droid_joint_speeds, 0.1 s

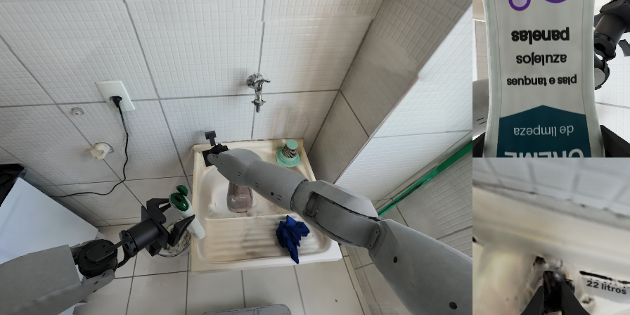R joints -47 -5 70 49 -73 -28 -31, 742 101 18, 59 16 -79, 25 -97 -1, 12. L joints 47 83 -93 -128 -124 10 7, 407 177 231, 63 -69 -37, 74 67 1, 72. Torso joints -124. Base. Head -5 55. Camera 166 55 784, 59 -6 -81, -9 -100 1

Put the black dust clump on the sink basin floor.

[0.00, -0.08, -0.01, 0.17, -0.03, -0.12, -0.15, 0.93, 0.00, 0.00, 0.00, 0.00, 0.00, 0.00, 0.00, 0.65, 0.000, 0.000, 0.000, 0.00, 0.00, 0.00]
